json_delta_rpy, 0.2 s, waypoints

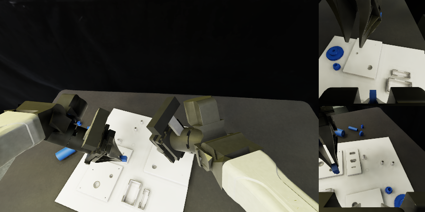R 407 -3 118, 34 71 -61, 91 -41 3, 36. L 364 129 99, 1 -80 -60, -100 -1 0, 9. Camera 198 -25 569, 62 9 -78, 10 -99 -3

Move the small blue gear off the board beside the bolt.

{"right": {"position": {"x": 12.0, "y": 1.6, "z": -9.6}, "rotation": {"roll": -4.9, "pitch": 4.2, "yaw": -9.2}}, "left": {"position": {"x": -12.0, "y": 40.9, "z": 4.8}, "rotation": {"roll": -0.5, "pitch": 0.0, "yaw": 4.0}, "grip": 0.00}}
